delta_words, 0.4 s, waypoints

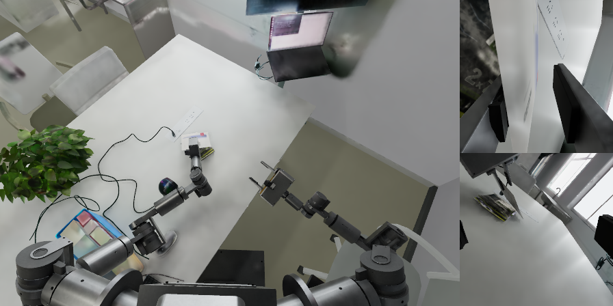R 142 1172 480, -73 1 68, 52 -64 56, 96. L -180 1227 661, -12 56 82, -8 -83 55, 25. Camera 1321, 1 90 44, 100 -1 0

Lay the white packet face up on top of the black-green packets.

R right 0 L right 3 down 16 near 15 tipaway 0 open 57
